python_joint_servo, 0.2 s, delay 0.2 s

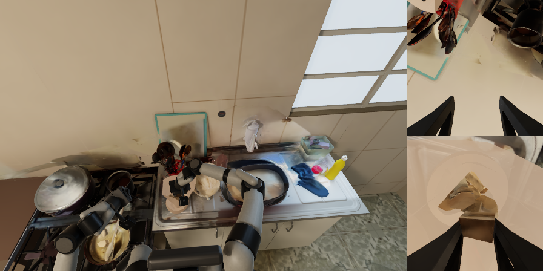R joints -73 22 -73 -87 -31 -43 -55, 403 73 252, 0 25 -97, -20 95 24, 30. L joints 40 66 120 -142 27 -41 -89, 284 262 508, 78 -2 -63, -31 86 -41, 47. Camera -129 -46 1221, 70 -4 -71, -8 -100 -2
right.servo_j([-1.272, 0.381, -1.281, -1.513, -0.540, -0.753, -0.955])
right.gripper.move(0.030)
left.servo_j([0.703, 1.157, 2.090, -2.482, 0.464, -0.720, -1.549])
left.gripper.move(0.047)

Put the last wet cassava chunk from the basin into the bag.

right.servo_j([-1.252, 0.355, -1.284, -1.493, -0.562, -0.747, -0.950])
right.gripper.move(0.000)
left.gripper.move(0.048)
